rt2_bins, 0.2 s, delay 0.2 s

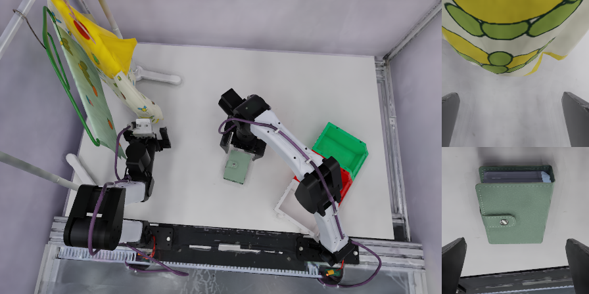R 290 -1 85, -3 -2 -100, -22 -98 2, 85. L 360 312 57, 96 9 -27, 9 -100 0, 85. Camera 44 49 966, 28 2 -96, 7 -100 0

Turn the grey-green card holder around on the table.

0 127 128 123 127 128 128 0 128 128 128 128 128 128 0
